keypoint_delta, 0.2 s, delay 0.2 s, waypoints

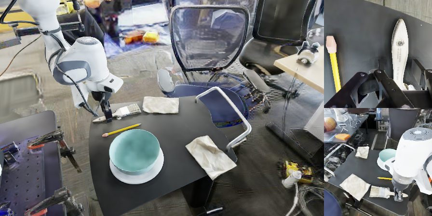R -235 640 630, 0 100 0, -41 1 91, 45. Camera 654, 0 68 73, 100 0 0

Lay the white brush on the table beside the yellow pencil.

R500420500517500464483500536
